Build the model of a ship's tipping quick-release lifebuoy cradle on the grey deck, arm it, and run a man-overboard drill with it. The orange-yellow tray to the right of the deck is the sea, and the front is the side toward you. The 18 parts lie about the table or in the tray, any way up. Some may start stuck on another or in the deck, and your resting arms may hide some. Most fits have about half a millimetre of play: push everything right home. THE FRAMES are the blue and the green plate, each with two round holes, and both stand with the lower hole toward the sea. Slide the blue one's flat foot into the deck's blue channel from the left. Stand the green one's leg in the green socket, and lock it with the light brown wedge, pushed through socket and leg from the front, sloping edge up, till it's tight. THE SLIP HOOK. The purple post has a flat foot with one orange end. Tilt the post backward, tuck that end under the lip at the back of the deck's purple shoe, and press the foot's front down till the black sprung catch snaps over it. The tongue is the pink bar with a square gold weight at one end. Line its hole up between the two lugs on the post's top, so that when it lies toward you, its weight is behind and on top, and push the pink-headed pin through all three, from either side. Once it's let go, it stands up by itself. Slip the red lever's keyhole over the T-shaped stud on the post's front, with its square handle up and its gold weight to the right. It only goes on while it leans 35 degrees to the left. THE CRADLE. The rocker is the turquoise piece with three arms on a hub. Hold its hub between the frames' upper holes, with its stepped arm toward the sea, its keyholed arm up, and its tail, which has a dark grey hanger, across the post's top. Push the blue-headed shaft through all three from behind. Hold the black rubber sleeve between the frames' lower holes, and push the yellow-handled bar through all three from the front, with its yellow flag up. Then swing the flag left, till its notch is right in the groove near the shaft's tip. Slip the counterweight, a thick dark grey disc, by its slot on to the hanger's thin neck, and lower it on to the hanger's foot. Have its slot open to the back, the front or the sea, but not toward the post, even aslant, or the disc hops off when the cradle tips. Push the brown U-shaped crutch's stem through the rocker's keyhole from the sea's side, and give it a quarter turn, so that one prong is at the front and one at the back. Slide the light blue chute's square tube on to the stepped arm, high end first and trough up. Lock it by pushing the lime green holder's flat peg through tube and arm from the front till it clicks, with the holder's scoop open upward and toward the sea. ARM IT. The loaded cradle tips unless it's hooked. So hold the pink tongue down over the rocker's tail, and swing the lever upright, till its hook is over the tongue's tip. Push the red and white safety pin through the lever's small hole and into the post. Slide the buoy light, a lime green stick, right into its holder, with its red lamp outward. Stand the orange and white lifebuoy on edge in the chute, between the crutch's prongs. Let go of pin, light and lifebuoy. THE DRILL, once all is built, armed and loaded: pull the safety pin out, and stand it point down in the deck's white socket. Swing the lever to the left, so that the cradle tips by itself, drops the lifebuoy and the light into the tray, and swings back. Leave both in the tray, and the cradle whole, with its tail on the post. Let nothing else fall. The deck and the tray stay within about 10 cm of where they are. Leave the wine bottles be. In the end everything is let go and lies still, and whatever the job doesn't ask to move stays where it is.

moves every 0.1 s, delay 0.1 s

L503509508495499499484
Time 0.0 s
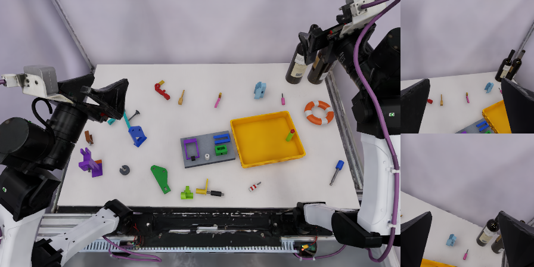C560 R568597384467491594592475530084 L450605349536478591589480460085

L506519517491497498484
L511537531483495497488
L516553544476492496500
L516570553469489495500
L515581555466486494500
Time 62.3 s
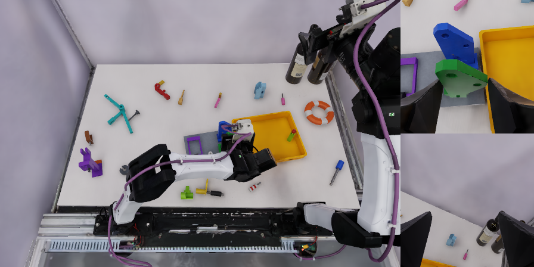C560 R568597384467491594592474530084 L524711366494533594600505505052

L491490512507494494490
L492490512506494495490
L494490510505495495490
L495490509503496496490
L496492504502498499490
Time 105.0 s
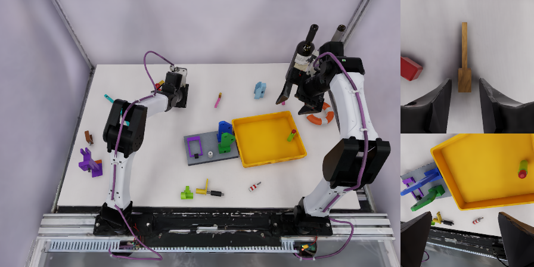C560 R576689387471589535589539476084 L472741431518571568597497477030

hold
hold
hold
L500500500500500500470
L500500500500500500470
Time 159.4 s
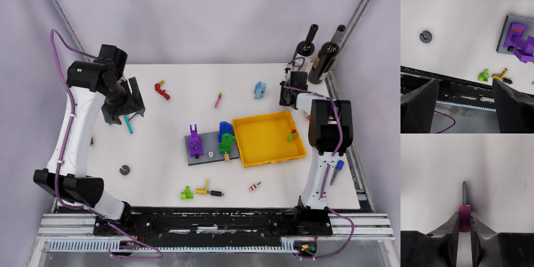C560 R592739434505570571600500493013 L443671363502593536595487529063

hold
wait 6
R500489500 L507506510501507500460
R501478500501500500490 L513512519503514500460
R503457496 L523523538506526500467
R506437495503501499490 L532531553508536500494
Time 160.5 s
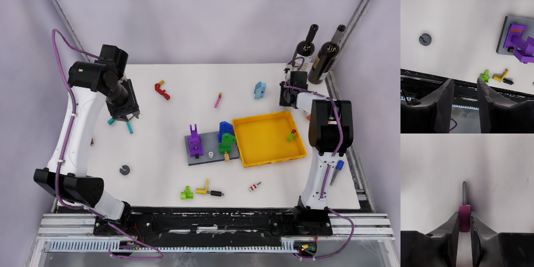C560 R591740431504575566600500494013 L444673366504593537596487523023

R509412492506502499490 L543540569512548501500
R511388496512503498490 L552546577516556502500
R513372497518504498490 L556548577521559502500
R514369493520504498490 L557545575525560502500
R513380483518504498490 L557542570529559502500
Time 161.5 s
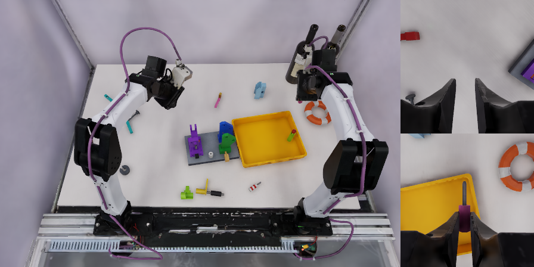C560 R591692401503580560600500494013 L471709408544580541560508421020

R511427468516505498490 L563529537542553504500
R510438476515504498490 L563525531543552503500
R511453493514504498490 L562521523545551503500
R511463507514504498490 L561519516546550502500
R512467517516504498490 L559515507547547502500
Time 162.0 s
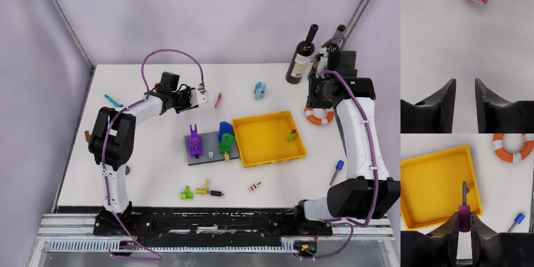C560 R591678383503580559600501493013 L491726419564566539503549413020

R511467521517504497490 L558511501547545501500
R512466523518504497490 L550505495542539500500
R512466523518504497490 L544499493537533498500
R511467523518503497490 L532492494527523497500
R508470522517503498490 L524490495518516497500
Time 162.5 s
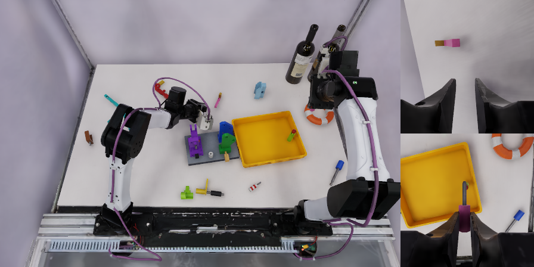C560 R592676384504579561600501492013 L504732419577553535471578445020

R506477519514502498490 L518491496511510497500
R504484517511501498490 L515495495506508498500
R503490514507501499490 L514499493504506498500
R502495510504501499490 L513501492502506498500
R501498506 L511502493501505498500
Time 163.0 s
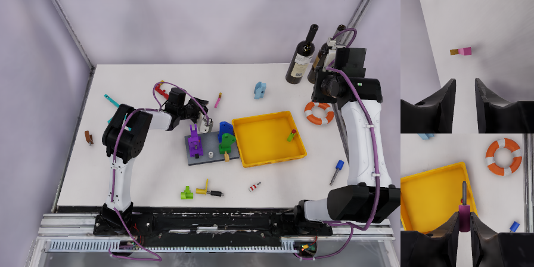C560 R593669388507571570600500491013 L507728419580548535470584455020

R500501504 L507503495500503499500
R499503502 L502504498
R499504501 L500502500
R499504500
R499504500
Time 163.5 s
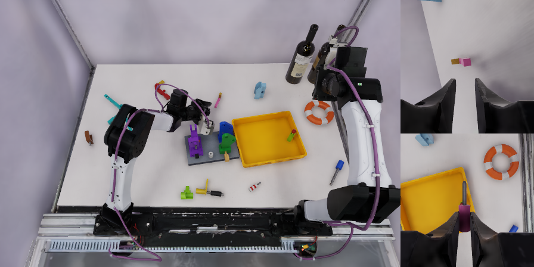C560 R594668389508570571599500490013 L509729418582547533469584456020

R499504500
R499503499
R499501499
hold
R499501499
R499501499
R499502498
R499502498
R499501498
R500502498
hold
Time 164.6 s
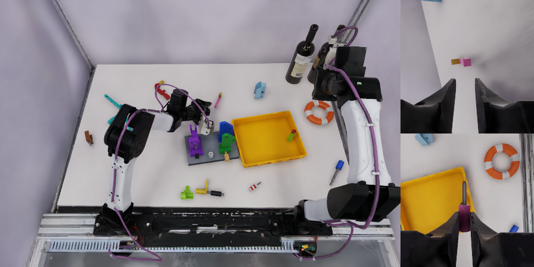C560 R594669389507571570599500490013 L509729418582547533469584456020

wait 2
L503503503
L506504505
L511508510
L515507517
L520503525
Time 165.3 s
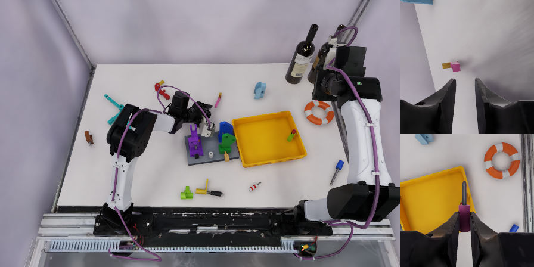C560 R594669389507571570599500490013 L510734417581549531467583454020

L522500528503499499500
L519499525502498499500
L516498520
L509496513
L505497509
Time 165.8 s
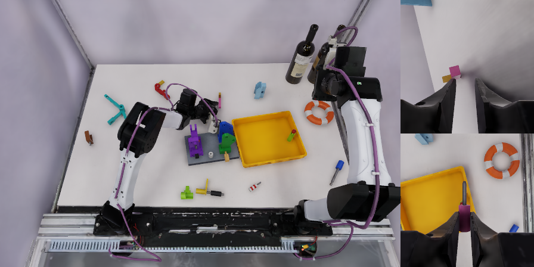C560 R594669389507571570599500490013 L517737424582548532468584457020

L503497506
L501496506
L501496506
L501496506
L501496505
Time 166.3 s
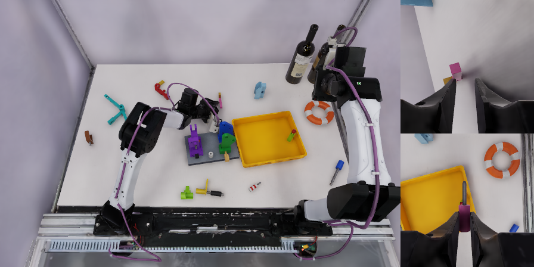C560 R594670389507571570599500490013 L518737425581548532468584456020

L501497504
L501497502
L501497502
L501497501
L501497501
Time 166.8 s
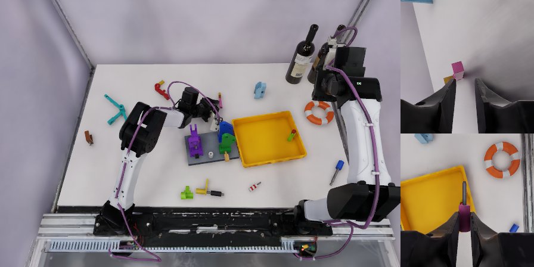C560 R594670389507571570599500490013 L518736426581548533468584455020

L501497501
L501498500
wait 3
L497498499
L493497497500499501500
L486493491
L480488485
L474482480
L471477479
L478478480
L484480485
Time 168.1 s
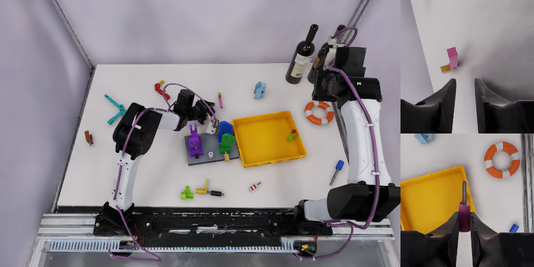C560 R594669388507571570599500490013 L512734420579550534468582453020

L488485492
L489490494
L491492495
L492492494
L493491495
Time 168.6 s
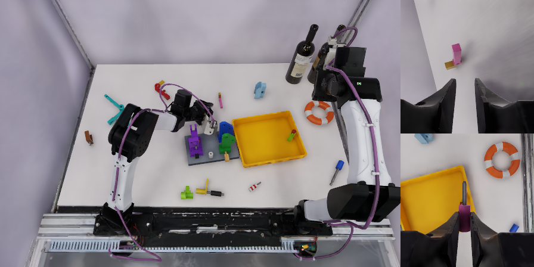C560 R594669388507571570599500490013 L511732419580550534468583454020

L492492495
L494491496
L496493498
L499497498
L501501498
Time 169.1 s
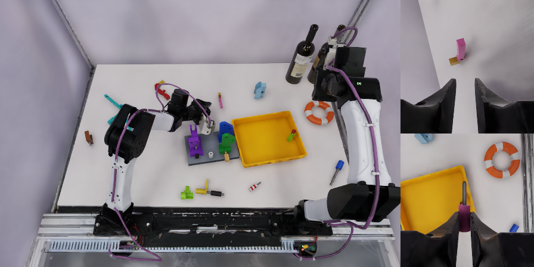C560 R594669388507571570599500490013 L509729418581548534468584455020

L500504498
L500504499
L500503500
L500503500
L500502500
L500502500
L500502500
L500502500
L500502500
L501500512
L501499523500500501500
L501496544499501501500
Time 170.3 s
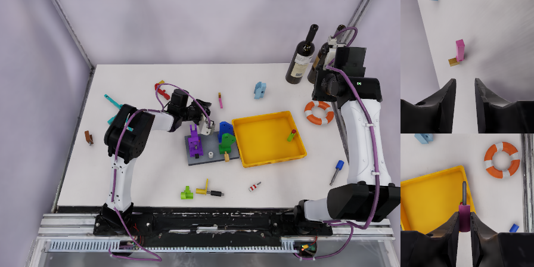C560 R594669388507571570599500490013 L509729418581549533468583455020

L500496561
L493501570497502502500
L488507568495502502500
L483510558493504503500
L480512548492504502500
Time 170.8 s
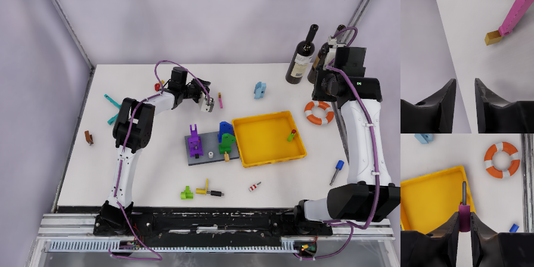C560 R594669388507571570599500490013 L507723447581547535469585458020

L479513531491505501500
L479513520491506500500
L489513498490508499500
L499510484491509497500
L515511461492510497500
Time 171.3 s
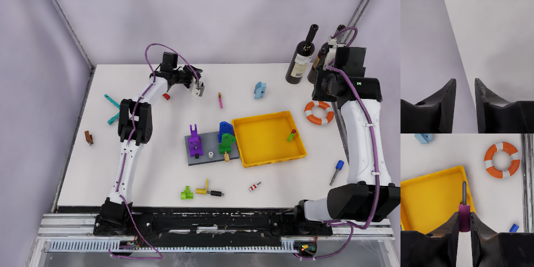C560 R594669388507571570599500490013 L499724458582549529467582454020

L527508447495510496500
L532499434498509496500
L538477434505509494500
L537466438509509492500
L530470442509507492500
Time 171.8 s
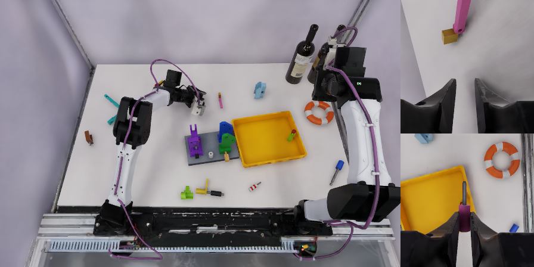C560 R594669388507571570599500490013 L506734431584552515462576447019

L524481457507505492500
L521490470505503493500
L520491492505502494500
L518491504504501495500
L514488509504500496500
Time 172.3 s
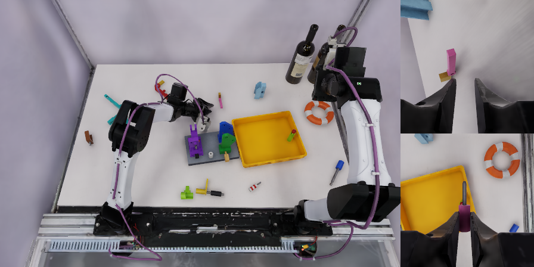C560 R594669388507571570599500490013 L512733418587548513463580452019

L510491508503500497500
L509493507502500498500
L509494505
L509495505
L509495505
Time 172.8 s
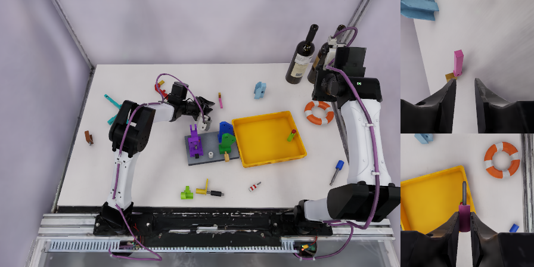C560 R594669388507571570599500490013 L513731419587547514464581453019

L508496504
L505501502
L501505500
L499506500
L499503500
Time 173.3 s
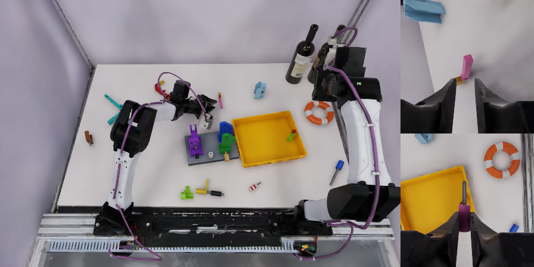C560 R594669388507571570599500490013 L515730420588546514465581454019

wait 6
L501501501
L504502502
L509506505
L515509508
L519513510
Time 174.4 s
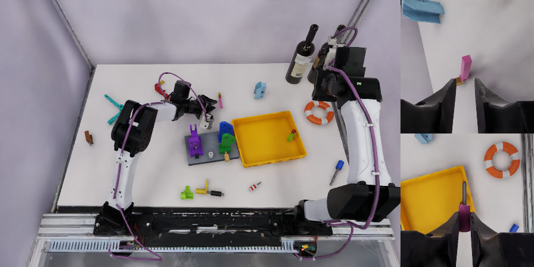C560 R594669388507571570599500490013 L517731422588545514465582454019

L519515509
L514512508
L509508507
L504504505
L502501504
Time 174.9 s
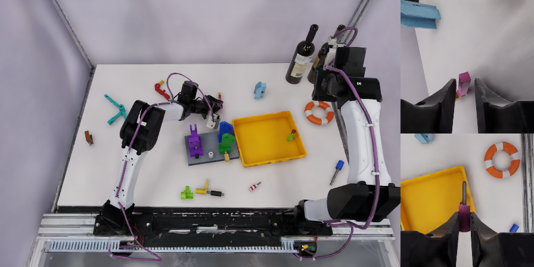C560 R594669388507571570599500490013 L522735424588545513465582454019

L501501502
L501502502
L501502502
L501502502
L501502501
L501502500
hold
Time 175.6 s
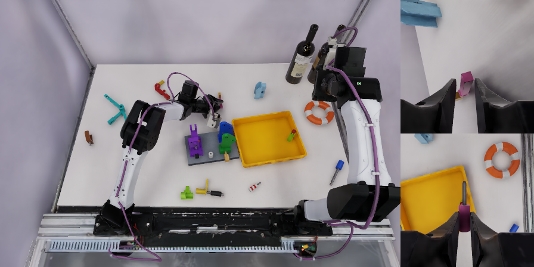C560 R594669388507571570599500490013 L522735424588546514465581454019

hold
hold
hold
L500499500500500499481
L500500500500500499481
L499501500500500500487
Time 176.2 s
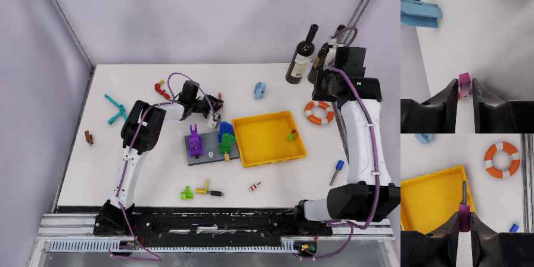C560 R594669388507571570599500490013 L523734425588544515466583455012

L497506497498500501489
L497504497499500501489
L497504497499500501489
L497504498
L497504497
L498504497
L498504498
L497504498
L498503498
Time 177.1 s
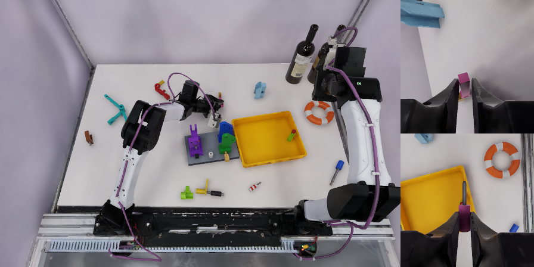C560 R594669388507571570599500490013 L523734425588545515466583455012

L498503498
L498503498
L498503498
L499503498
L499503497
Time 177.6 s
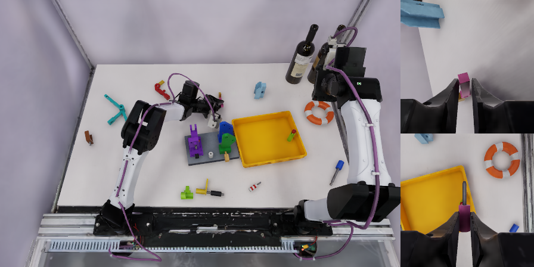C560 R594669388507571570599500490013 L523735425588544515466583456012

L499502497
L499502498
L499501499
L499501498
L499501498
L499501499
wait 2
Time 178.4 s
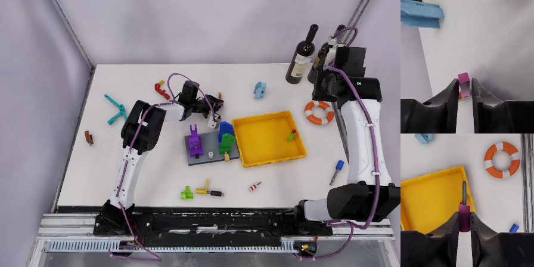C560 R594669388507571570599500490013 L523735425588544515466583456012

hold
hold
hold
L500489500
L501476501501500501490
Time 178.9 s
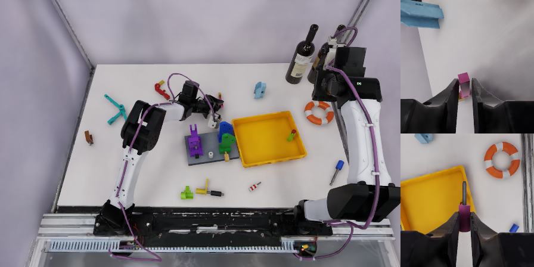C560 R594669388507571570599500490013 L523735424588545515465583456012

L502453504
L504432509
L506405515506500498490
L509381520511501496490
L506365515514501494490
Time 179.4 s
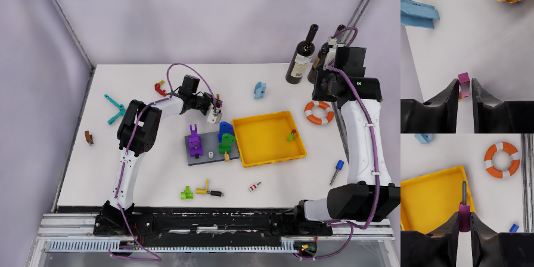C560 R594669388507571570599500490013 L521725423585552509461572443012

L501361506515501493490
L489376484510500493490
L481390468506500492490
L473412451502499491490
L466429440499499490490
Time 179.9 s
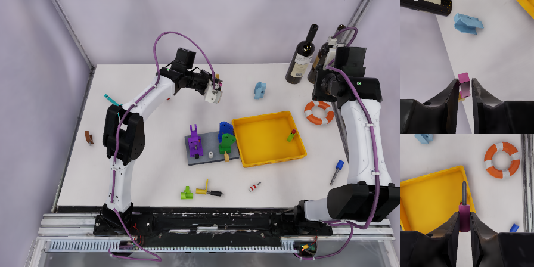C560 R594669388507571570599500490013 L518691417586550511464573442012

L463452433496499489490
L465464433496499488490
L470477435497499487490
L474484438499500486490
L482488451503501486490
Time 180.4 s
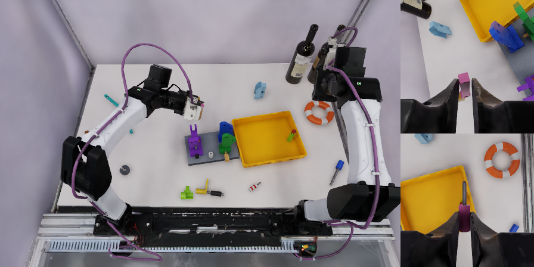C560 R594669388507571570599500490013 L499687382586550506472557423012

L487490462505501486490
L496488482509502487490
L502489495512503489490
L507491504512504490490
L510494509513505491490
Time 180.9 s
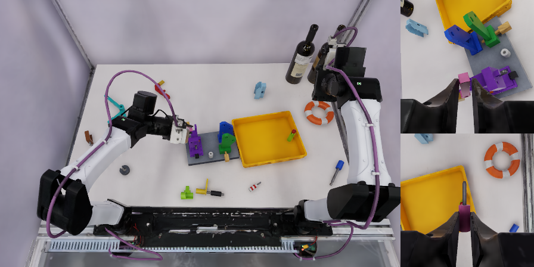C560 R594669388507571570599500490013 L492694367588547505478550416012

L511486514516505491490
L512480517517505491490
L512476518517505491490
L512476517516505491490
L511477515516505492490
